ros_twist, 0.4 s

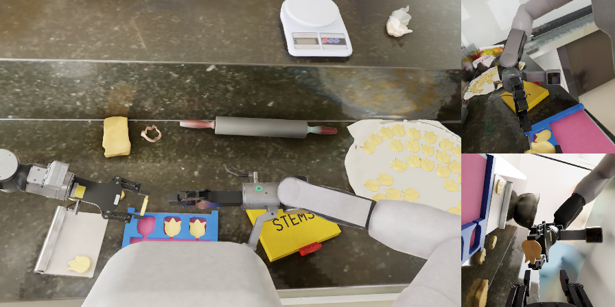R 360 39 138, 0 100 0, -24 0 97, 40. L 359 114 120, -14 -94 -30, -92 24 -32, 43. Camera -7 11 846, 56 -11 -82, -6 -99 9

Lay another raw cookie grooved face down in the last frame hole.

right_twist: {linear: {x: 0.000, y: 0.001, z: 0.001}, angular: {x: -0.01, y: 0.00, z: 0.00}}
right_gripper: {position: 0.040}
left_twist: {linear: {x: 0.010, y: -0.049, z: 0.025}, angular: {x: -0.40, y: 0.24, z: 0.25}}
left_gripper: {position: 0.041}
